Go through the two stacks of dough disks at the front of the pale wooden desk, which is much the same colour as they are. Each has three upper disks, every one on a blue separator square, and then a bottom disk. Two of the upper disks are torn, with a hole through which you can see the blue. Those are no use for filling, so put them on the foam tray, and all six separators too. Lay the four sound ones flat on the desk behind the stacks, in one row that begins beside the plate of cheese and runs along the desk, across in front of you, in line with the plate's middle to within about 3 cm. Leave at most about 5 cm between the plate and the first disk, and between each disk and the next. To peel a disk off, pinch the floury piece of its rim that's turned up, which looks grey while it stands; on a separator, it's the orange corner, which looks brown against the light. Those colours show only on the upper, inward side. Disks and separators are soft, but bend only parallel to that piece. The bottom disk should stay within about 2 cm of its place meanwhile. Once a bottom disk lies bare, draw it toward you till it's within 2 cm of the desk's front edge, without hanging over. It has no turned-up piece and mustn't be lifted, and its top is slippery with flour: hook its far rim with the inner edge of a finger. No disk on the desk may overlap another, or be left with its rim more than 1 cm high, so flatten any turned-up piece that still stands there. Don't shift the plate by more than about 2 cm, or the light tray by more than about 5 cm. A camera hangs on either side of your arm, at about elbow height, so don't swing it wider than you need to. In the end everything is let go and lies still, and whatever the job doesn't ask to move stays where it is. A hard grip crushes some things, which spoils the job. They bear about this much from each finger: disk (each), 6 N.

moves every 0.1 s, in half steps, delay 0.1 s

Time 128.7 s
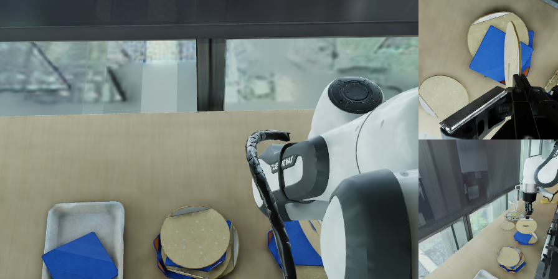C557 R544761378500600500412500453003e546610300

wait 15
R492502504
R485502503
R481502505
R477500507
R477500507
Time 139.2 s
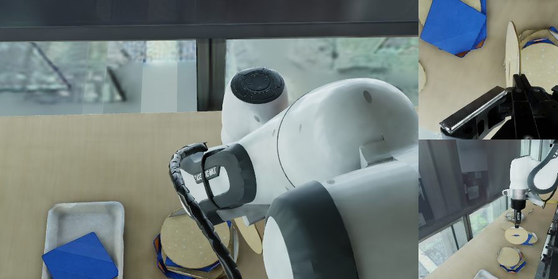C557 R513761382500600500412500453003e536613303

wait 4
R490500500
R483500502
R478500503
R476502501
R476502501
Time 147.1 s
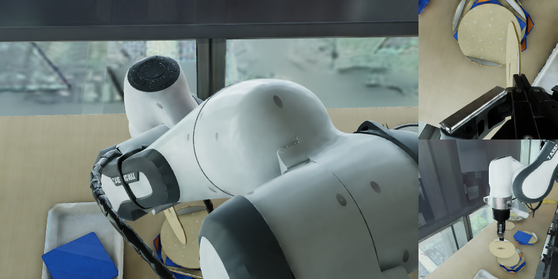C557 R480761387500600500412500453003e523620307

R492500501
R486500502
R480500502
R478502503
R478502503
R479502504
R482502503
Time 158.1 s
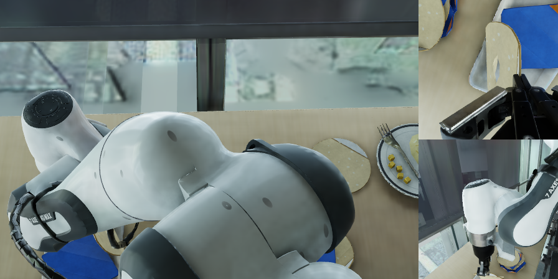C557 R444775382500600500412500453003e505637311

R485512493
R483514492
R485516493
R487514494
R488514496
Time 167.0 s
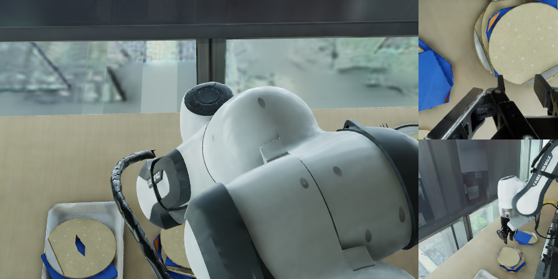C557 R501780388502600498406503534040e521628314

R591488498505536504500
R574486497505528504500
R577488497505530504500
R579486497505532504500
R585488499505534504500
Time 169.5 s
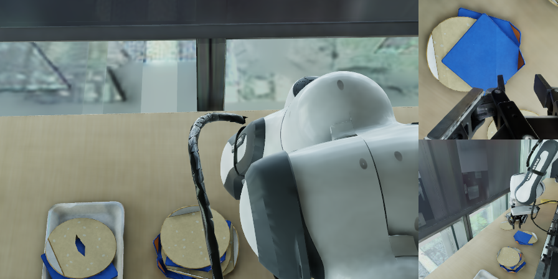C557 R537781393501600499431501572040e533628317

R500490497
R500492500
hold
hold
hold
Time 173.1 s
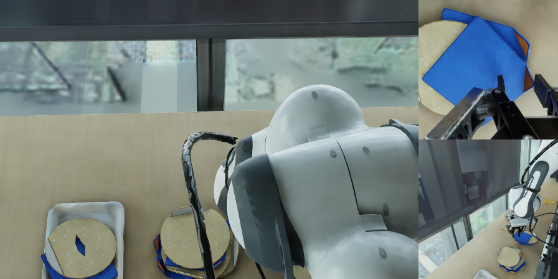C557 R536798393502600499431502572040e530641325

R491502511
R494504511
R498504506
R499502504
hold
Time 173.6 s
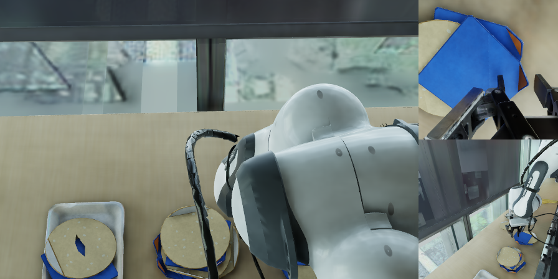C557 R535798394500600500431500572040e531641326

hold
hold
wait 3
R500500497500502500460
R500500497500502500460
R500500497500502500463
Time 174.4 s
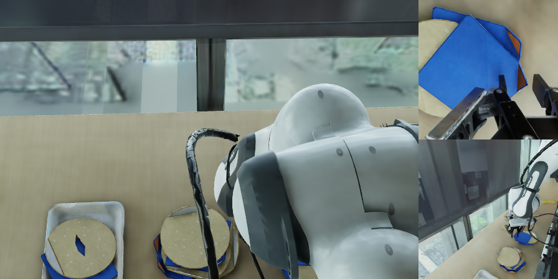C557 R535798395500600500431500573033e532641326

R500500497500500500472
R500500497500500500482
R500500497500500500491
hold
hold
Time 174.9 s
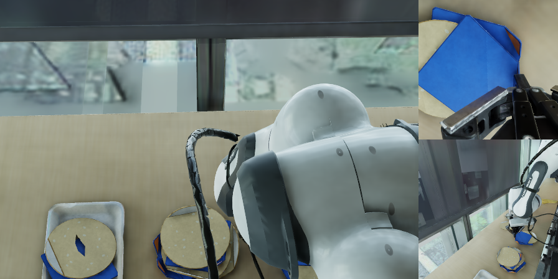C557 R535798395500600500431500573002e532641325

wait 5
R505474494
R507448491
R514420486
R519394479
R526372470
R529358457
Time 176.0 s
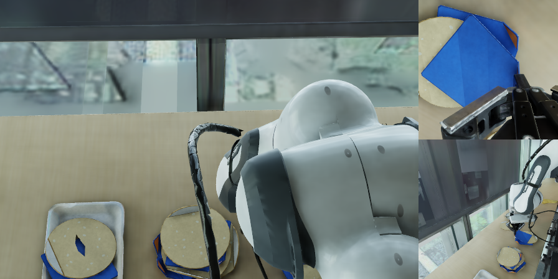C557 R536791395500600502432498573002e533636322

R530352450493498499498
R531350445493498499498
R530350442494498498498
R532352441494498498498
R523390449494498498498
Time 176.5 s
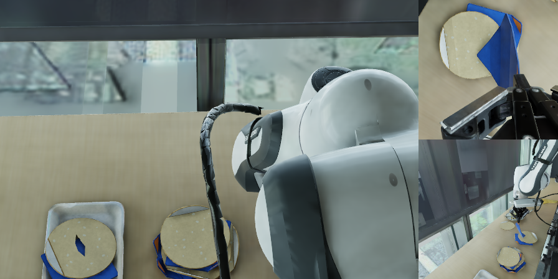C557 R542768391499600502432498573002e536620310

R512428459
R505462468
R503484477494500498498
R504490482495502496498
R506490489
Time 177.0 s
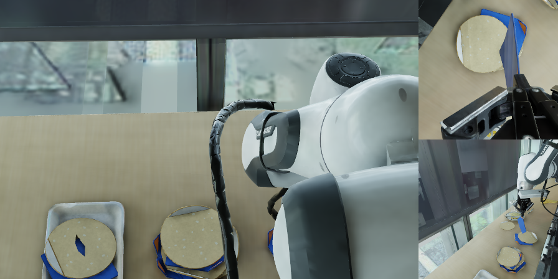C557 R543758386499600501431498572002e538612301

R504488495
R501488498
R500492500
hold
hold
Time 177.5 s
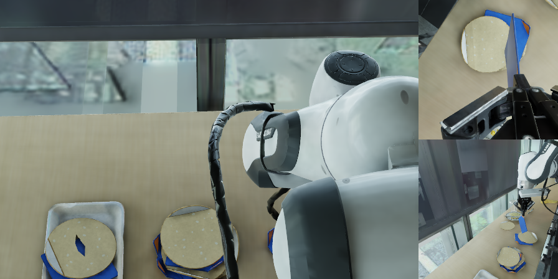C557 R544756385500600500432500573002e538611300

hold
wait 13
R472502493
R442500482
R419500474
R432498476
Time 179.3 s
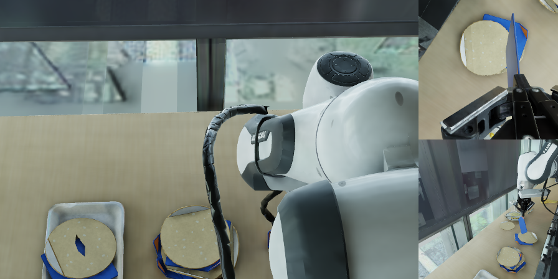C557 R540757384500600500432501573002e537611299

R429494474
R430490472
R421488468
R438488471
R434488471
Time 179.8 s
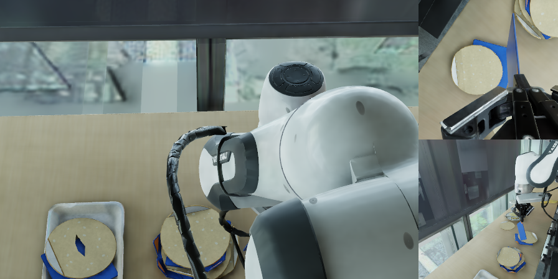C557 R525758380501600499431502573002e532610297

R430486470
R419486467
R437488473
R436488472
R431488471
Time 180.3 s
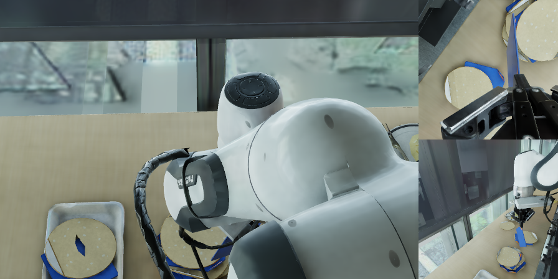C557 R512757375501600499431501573002e529610295

R421488468
R437488473
R436488472
R431488471
R421488468
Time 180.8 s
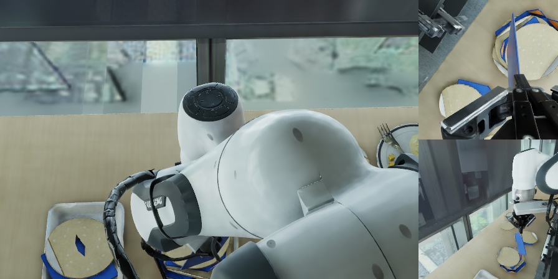C557 R499757371501600499431501573002e525609292

R439488474
R433488475
R430488475
R419486474
R435488482
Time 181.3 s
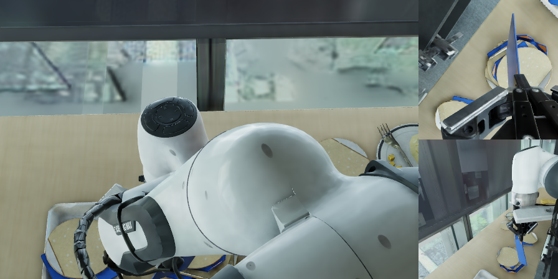C557 R486757365501600500431501573002e522609290

R432488482
R428490481
R418492478
R435496482
R431502484
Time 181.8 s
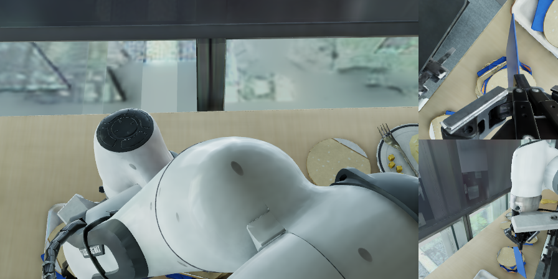C557 R472755361500600502431499573002e519610288

R427510488
R418514491
R415530507
R419546525
R433550536
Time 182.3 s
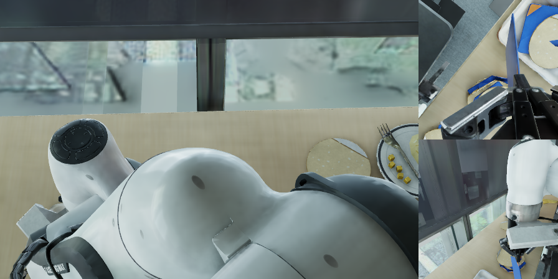C557 R458756358499600502431498573002e513612289

R440562550
R441566555
R446562552
R442564554
R441568555493502499498
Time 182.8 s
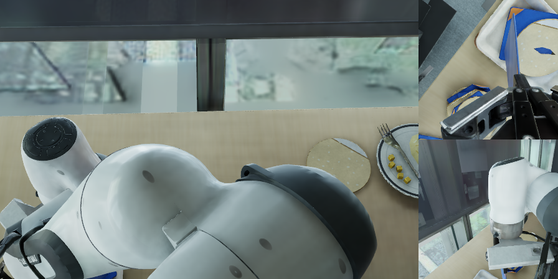C557 R449764366500600503431498572002e505622296

R447566550493502499498
R444568555493502502498
R444566555493502502498
R445562550493504502498
R457546538493504502498
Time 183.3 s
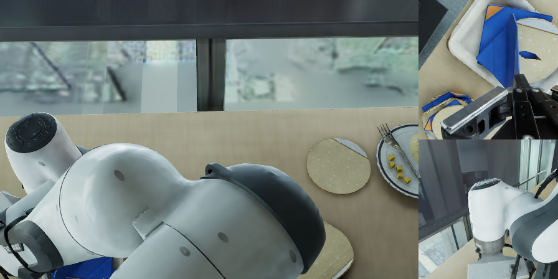C557 R441775374502600503430499572002e498634302

R461542530495504503498
R464536525495504503498
R469532524492504504498
R471530520492504504498
R474526517492504504498
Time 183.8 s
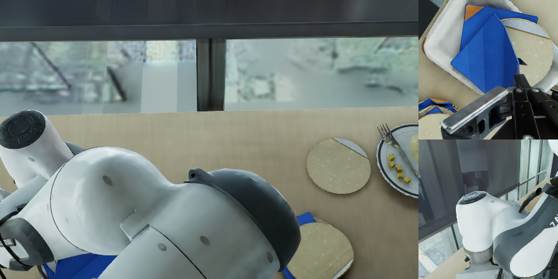C557 R436781380502600503431499572002e494642306

R476524517493502505498
R477522513493502505498
R478522511493502502498
R478520511493502502498
R483518509493504502498
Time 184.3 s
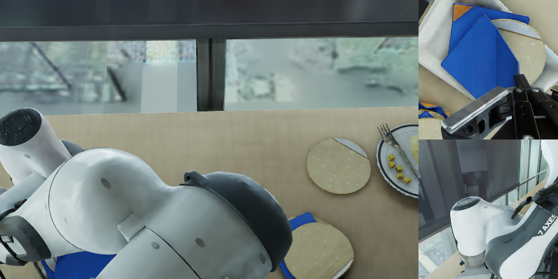C557 R434784382502600503431499572002e493647308

R485514506493504505498
R489512504493504505498
R492508501493504505498
R490506500493502505498
R491506498492502504498
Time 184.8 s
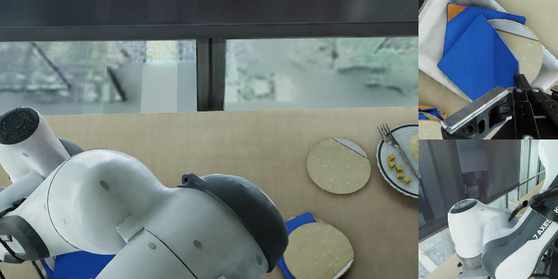C557 R433785384502600503431499572002e493649308

R493506499493502502498
R494506501
R497504500
hold
hold
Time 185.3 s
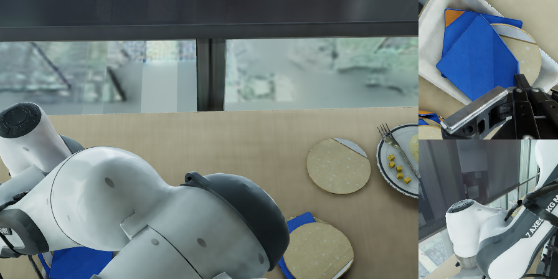C557 R431786384500600500432500574002e493651310

hold
hold
hold
hold
hold
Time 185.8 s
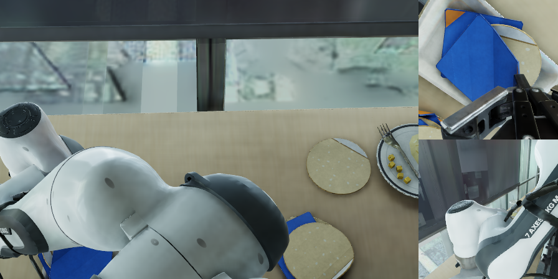C557 R431786383500600499432501573002e493651310

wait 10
R503498500500500500538
R501498498500500500538
R501498498500500500535
R501498498500500500526
R501498498500500500518
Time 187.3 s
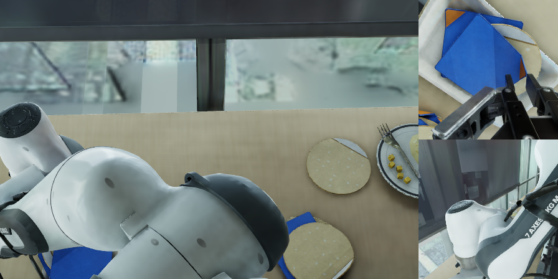C557 R431786383500600499432501573026e493651310

R503498500500500500509
hold
hold
hold
hold
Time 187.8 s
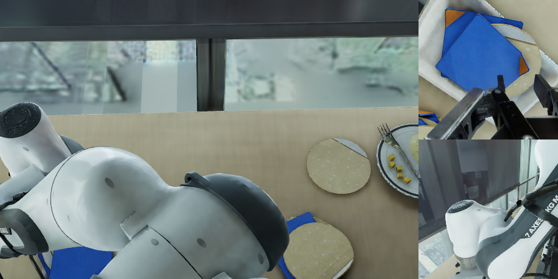C557 R431786383500600499432501573040e493651310

hold
hold
hold
hold
R500462503
R501424506
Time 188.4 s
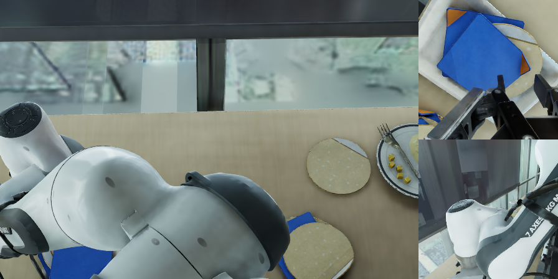C557 R432785383500600499432501573040e493650309

R530424501
R562440493
R588466486
R602490481
R601500483
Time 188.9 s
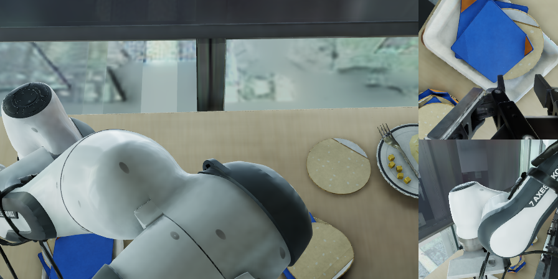C557 R439775384501600499432502573040e497641308

R598504483
R567500487
R564498487
R567496489505498504500
R577498490505498504500
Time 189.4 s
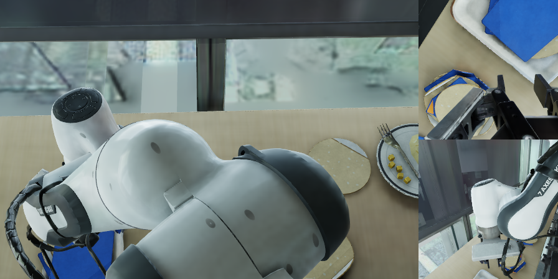C557 R456776381502600498432503573040e504634308

R561498495505498504500
R565498495
R568496495
R577498493
R559496496
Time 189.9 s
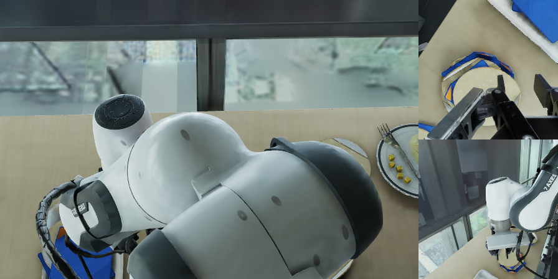C557 R471777379501600498431503573040e509629308

R561496497
R565496498506500502500
R577498497506500502500
R557496499
R561496500
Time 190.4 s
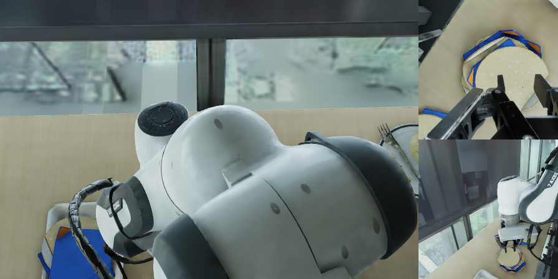C557 R486778377501600498432503573040e515625308

R564496500506498502500
R577496500506498502500
R557496502506498502500
R562496503
R564496503505498504500
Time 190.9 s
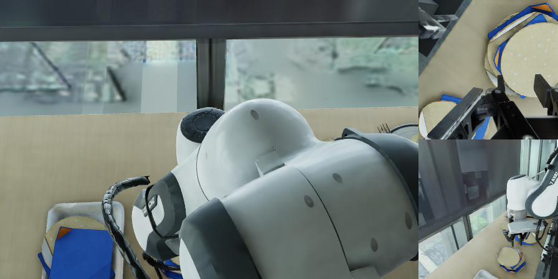C557 R500778375501600498432503573040e520623308

R576496501505498504500
R557496505506498502500
R559496506506498502500
R560496504506498502500
R572498503506498502500
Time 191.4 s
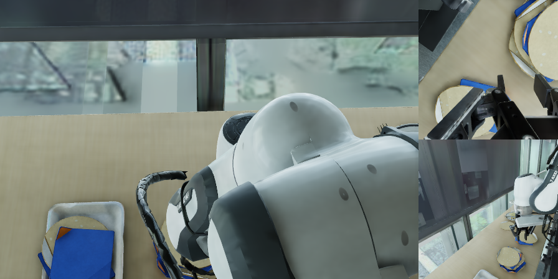C557 R514779373501600497431503573040e526621309

R556496506506498502500
R561496507506498502500
R563496507506498502500
R573496507506498502500
R554496510506500502500
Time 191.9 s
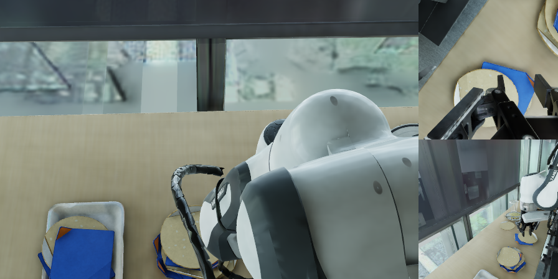C557 R528780371501600497431503573040e532620309

R558496508506500502500
R562498509506498502500
R568498508506498502500
R555498511506498502500
R547496512508498503500
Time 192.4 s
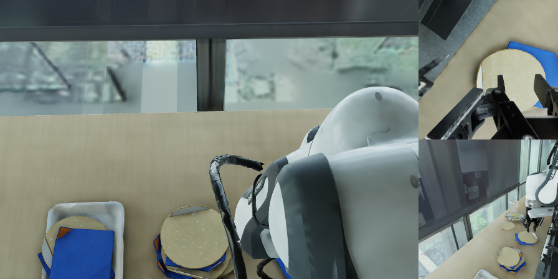C557 R543780369501600497432503573040e539619310

R534496515508498503500
R529496515506498502500
R526496516506498502500
R522496517507498501500
R516496518507498501500
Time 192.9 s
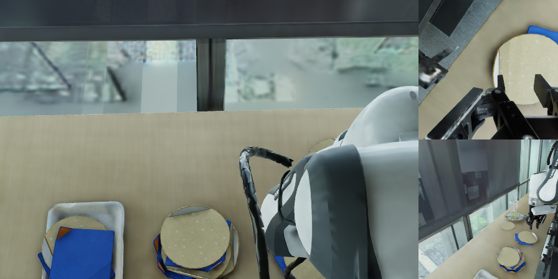C557 R552781368501600497431503573040e543619310

R513496518507498501500
R511496519507498501500
R512496520506498502500
R513496518506498502500
R508496519506498502500
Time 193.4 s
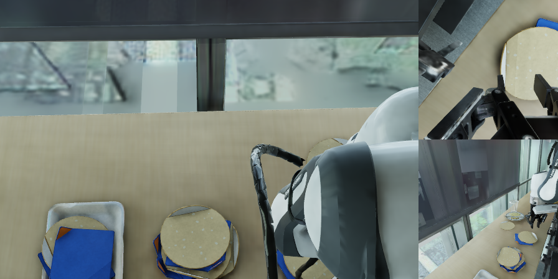C557 R556781368501600497431503573040e545619311

R502496520507500501500
R495496522507500501500
R491496521507498501500
R491496521507498501500
R491496521507498501500
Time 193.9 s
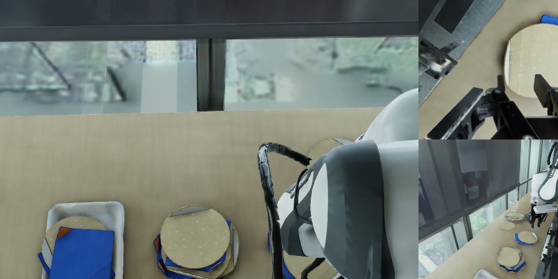C557 R557781368500600498431502572040e547619311

R493496518
R498498512
R501498508
R502500504
hold
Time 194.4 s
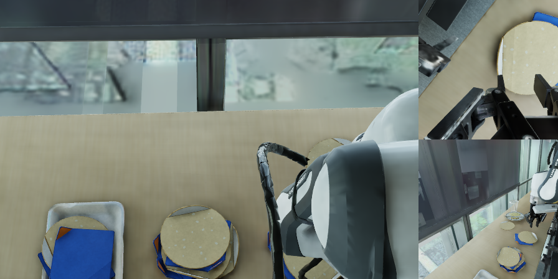C557 R556780370500600500431500572040e547619311

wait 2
R506526499
R512552494498498499500
R512552494
R513568493
R511570496500496500500
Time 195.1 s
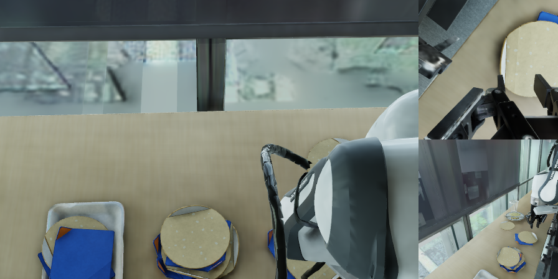C557 R557783369500600500430500572040e548621312

R508568499
R507564501
R506558505
R503550505
R502540507
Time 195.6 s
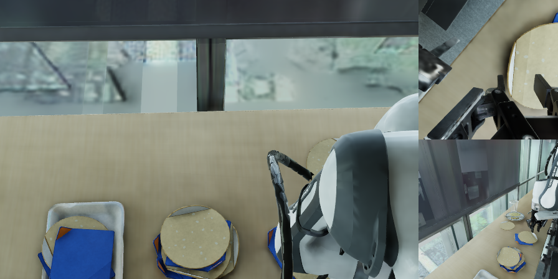C557 R559791368500600500429500571040e550627318

R501536506
R501536506
R502536504
R502538504
R503534502
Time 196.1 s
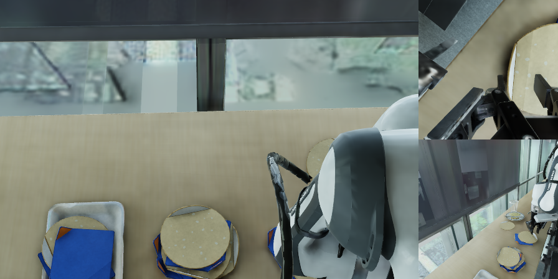C557 R558795368500600501429499571040e550630320

R503530502
R502524504
R502520504
R500518503
R502518501
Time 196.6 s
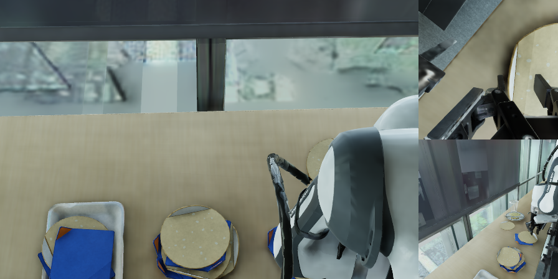C557 R559797368500600501429499571040e550632321

R502516501
R502514501
R502508501
hold
hold
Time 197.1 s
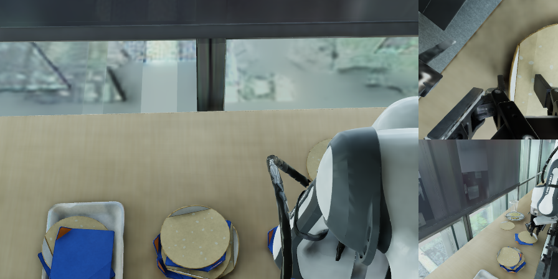C557 R559799368500600500429500570040e550634323

R500496500
R500496500
R500496497
R500496497
R500496497
R500496497
R500496497
R500496497
R500496497
R500496497
R500496497
R500496497
R500496497
R500496497
R500496497
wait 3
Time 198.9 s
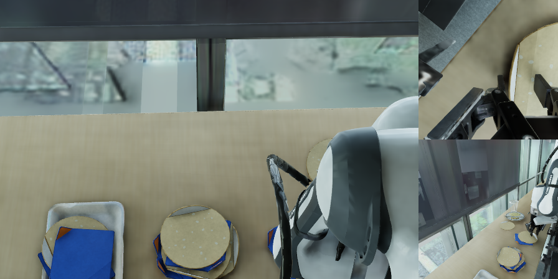C557 R559799368500600500429500571040e550634323

hold
hold
hold
R499500502498500499463
R499500502498500499463
R500500500498500499466
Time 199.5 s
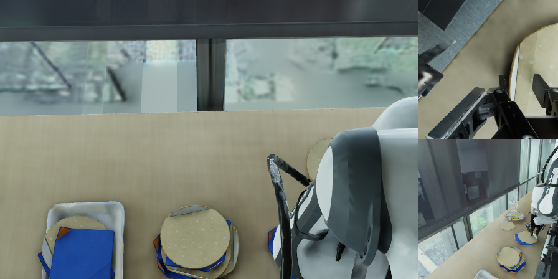C557 R559799368500600500429500571032e550633322

R500500500498500499476
R500500500498500499485
R500500500498500499494
hold
hold
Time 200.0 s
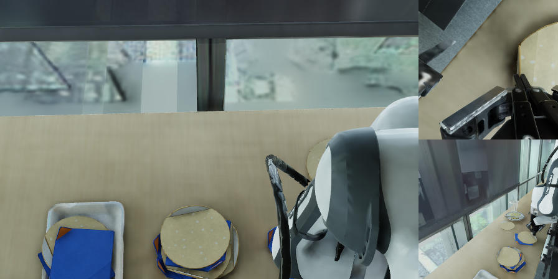C557 R558799368500600500429500570003e550633322

hold
hold
hold
hold
hold
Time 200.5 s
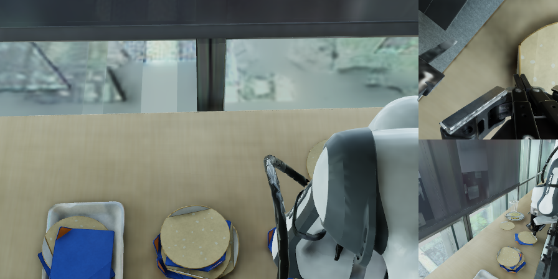C557 R559799368501600500429501570003e549633322

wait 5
R495482506
R491462511
R491462508
R493470505
R497482498
R499492492
